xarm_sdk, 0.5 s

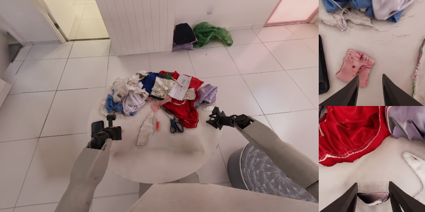R 492 -261 32, 40 56 -72, 81 -58 -1, 45. L 398 327 100, 51 1 -86, 1 -100 0, 35. Base. Head 0 62. Camera 162 60 845, 47 2 -88, 0 -100 -2
right.set_servo_cartesian([491.8, -260.5, 32.4, -179.6, -43.8, 54.0])
right.set_gripper_position(425)
left.set_servo_cartesian([398.3, 327.1, 99.6, -179.8, -30.4, 0.6])
left.set_gripper_position(327)
base.move(0.0, 0.0, 0.0)
head.move(0.0, 61.9)

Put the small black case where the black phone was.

right.set_servo_cartesian([485.1, -256.6, 25.8, -179.7, -43.6, 57.1])
right.set_gripper_position(329)
left.set_servo_cartesian([410.1, 270.9, 116.1, -179.5, -24.2, -4.4])
left.set_gripper_position(331)
